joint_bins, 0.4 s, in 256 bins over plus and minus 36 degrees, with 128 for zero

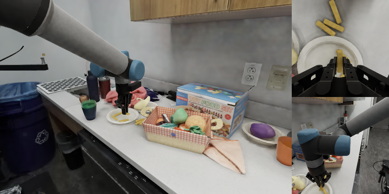R joints -168 -64 95 -121 -90 83, 581 265 66, 0 0 -100, -94 -33 0, 12. Camera 167 -342 431, 63 68 -37, 73 -69 -2

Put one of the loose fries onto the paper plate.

135 147 110 127 128 131 0
